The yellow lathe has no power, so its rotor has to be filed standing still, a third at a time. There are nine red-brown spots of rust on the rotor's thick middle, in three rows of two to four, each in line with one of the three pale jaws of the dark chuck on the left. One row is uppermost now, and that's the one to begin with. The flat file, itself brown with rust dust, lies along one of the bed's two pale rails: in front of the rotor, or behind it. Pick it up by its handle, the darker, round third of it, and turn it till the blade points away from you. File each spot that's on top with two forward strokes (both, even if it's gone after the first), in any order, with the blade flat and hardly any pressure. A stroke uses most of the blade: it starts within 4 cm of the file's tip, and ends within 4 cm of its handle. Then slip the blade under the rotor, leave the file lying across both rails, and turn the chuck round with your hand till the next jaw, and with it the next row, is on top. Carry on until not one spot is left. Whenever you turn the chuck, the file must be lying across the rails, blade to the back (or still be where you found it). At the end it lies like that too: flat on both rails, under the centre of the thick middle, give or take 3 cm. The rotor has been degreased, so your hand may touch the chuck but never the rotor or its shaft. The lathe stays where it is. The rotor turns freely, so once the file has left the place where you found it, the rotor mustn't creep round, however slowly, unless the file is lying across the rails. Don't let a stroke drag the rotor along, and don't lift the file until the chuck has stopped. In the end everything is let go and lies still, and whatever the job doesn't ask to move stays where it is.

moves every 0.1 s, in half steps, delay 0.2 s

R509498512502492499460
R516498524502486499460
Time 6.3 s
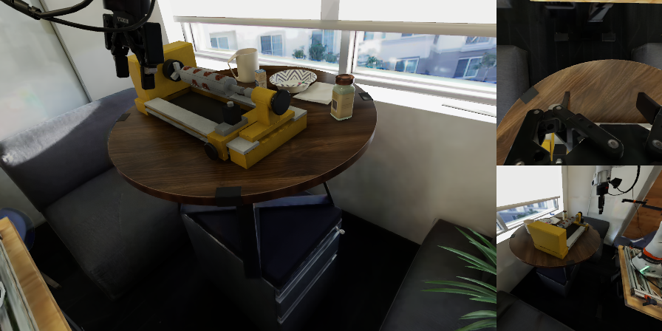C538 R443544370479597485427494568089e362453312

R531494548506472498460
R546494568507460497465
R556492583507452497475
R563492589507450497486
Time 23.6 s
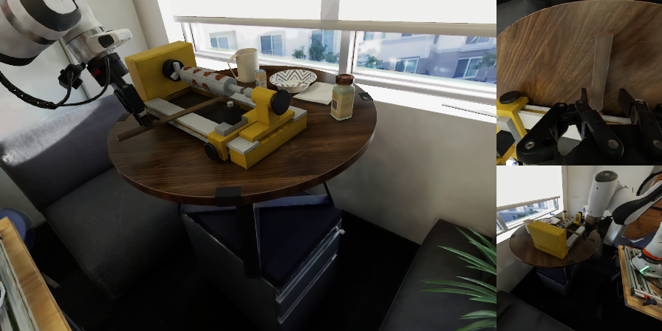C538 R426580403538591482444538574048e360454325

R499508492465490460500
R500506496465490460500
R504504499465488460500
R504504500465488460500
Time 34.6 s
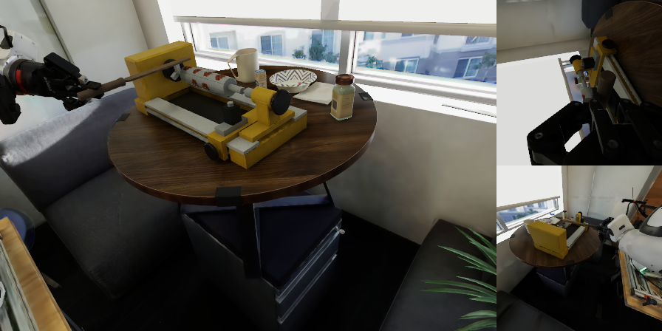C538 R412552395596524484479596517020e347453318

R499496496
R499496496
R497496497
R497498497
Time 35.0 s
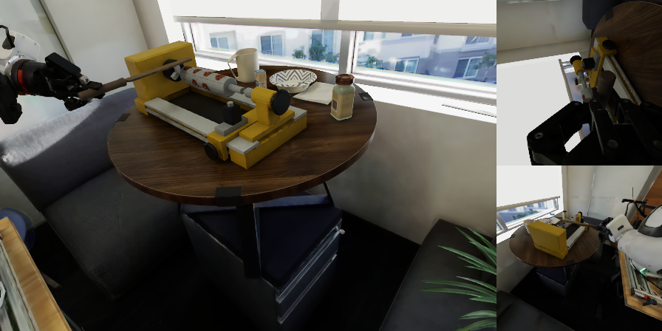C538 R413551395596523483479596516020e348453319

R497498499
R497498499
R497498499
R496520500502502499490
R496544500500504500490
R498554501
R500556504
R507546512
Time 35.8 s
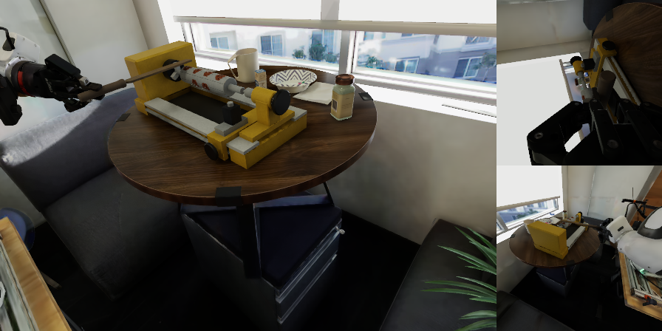C538 R412554395596523483480597515020e349454321

R512538519
R524536534
R539538545
R556536560
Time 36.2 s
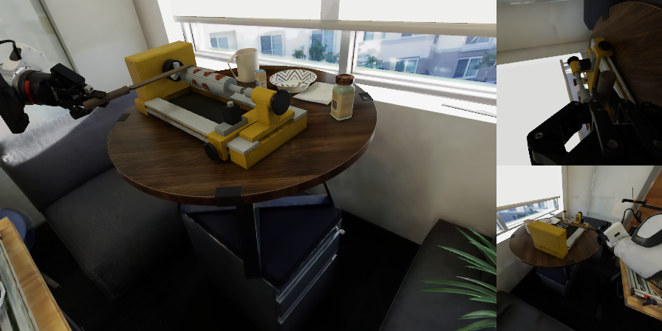C538 R413557397596521483482597516020e352455327

R567534568501504504490
R571532573500506504490
R572530575500506504490
R572526575498506505490
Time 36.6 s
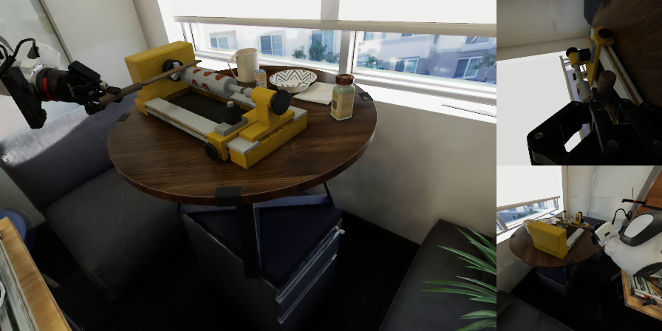C538 R420558405597520484482597517020e357457334

R569522574498504505490
R569520574498504505490
R569518574498504505490
R565518569498504505490
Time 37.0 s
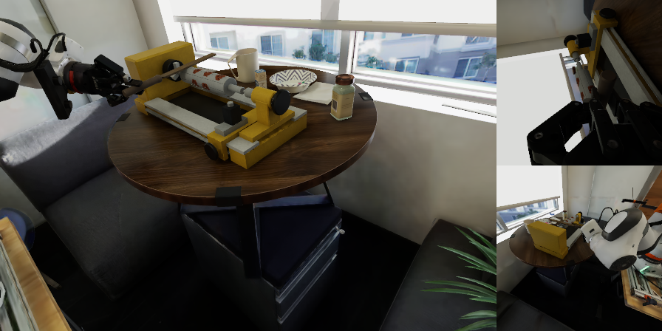C538 R430559416596521483482597518020e364460342

R563516563498504505490
R551516549498502505490
R540514536
R522494519
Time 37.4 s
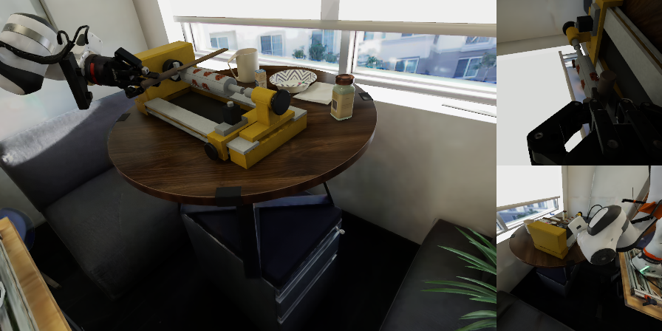C538 R437558425596521483482597517020e368463347

R511472506
R488462479
R469458452
R455462434
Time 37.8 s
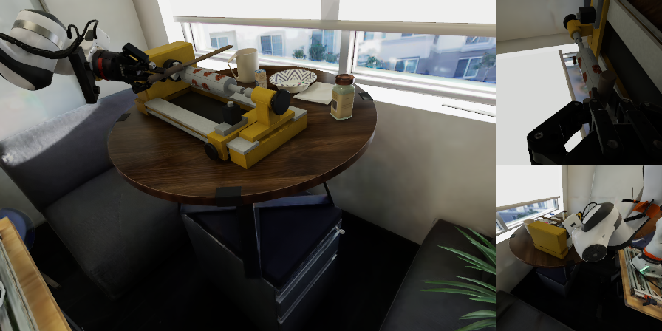C538 R439555428596521483482597517020e369464347

R441474415
R436484407
R432490402
R431496400
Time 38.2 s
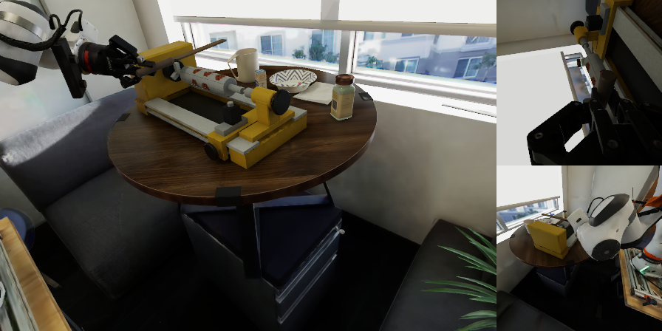C538 R433551421596521482482597516020e364460341

R431500400
R432502402
R433508404505502502490
R435512405505502502490
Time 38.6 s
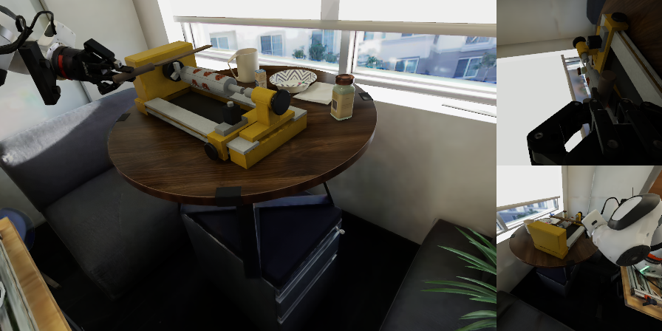C538 R423550410596521482481597514020e357456333

R440524412505502502490
R446534416507502502490
R466542440508502503490
R483546462508502505490
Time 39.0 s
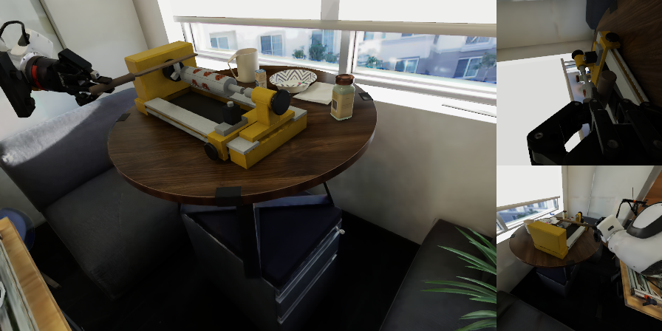C538 R414552399596521482481597514020e352454326

R496540480508502505490
R503536490507502506490
R510536503507502506490
R515536511507502506490
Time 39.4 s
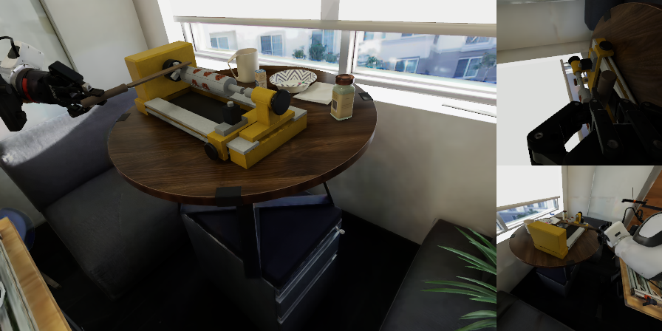C538 R412556396596521483481597515020e351454326

R531536529507502506490
R546536546507502506490
R561534562505504507490
R569534572505504507490
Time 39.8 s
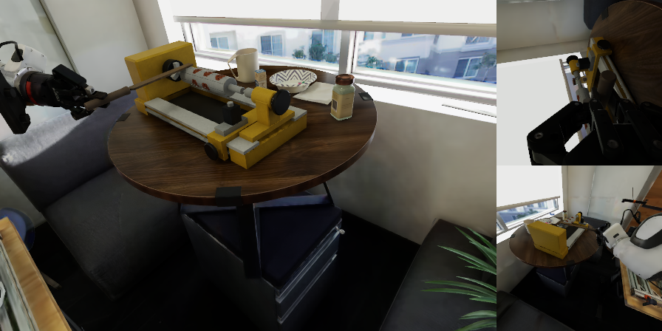C538 R414558398596521484481597516020e353455329

R571532578503504507490
R572530579503504507490
R572526579500504506490
R571524578500504506490
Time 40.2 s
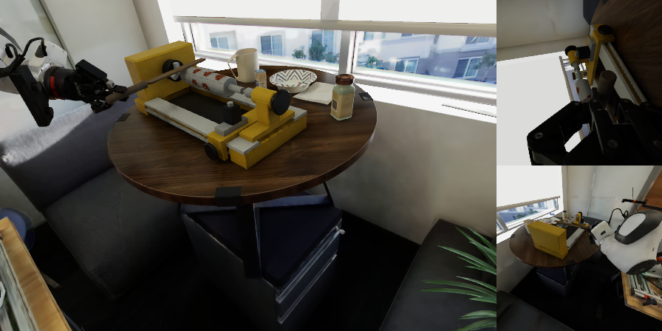C538 R423559408596521483482597518020e359457336

R571522578498502507490
R570520576498502507490
R564520572498502507490
R560520565498502507490
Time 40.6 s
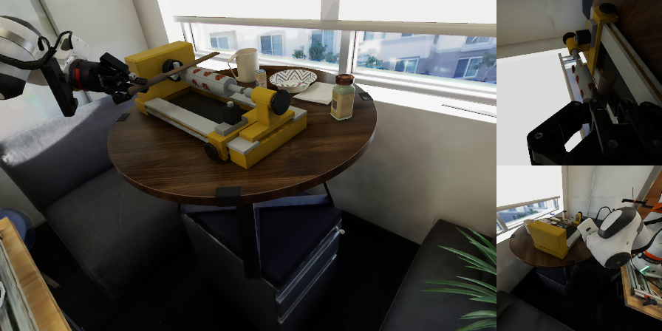C538 R432558418596521483482597518020e365461343

R547518550498502507490
R536516537498502507490
R522494519500500506490
R512472508
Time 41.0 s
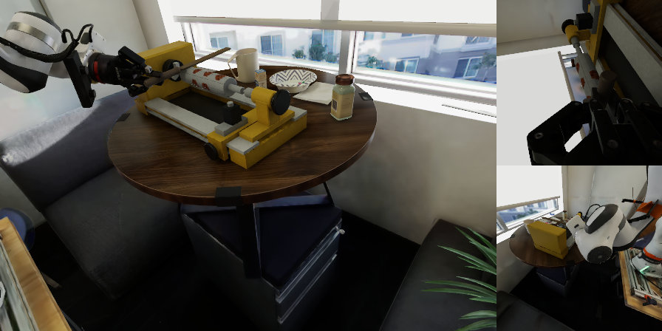C538 R438558426596522482481597518020e368463348

R493462477500502504490
R478460449497504503490
R467464427497506503490
R453474407497508503490
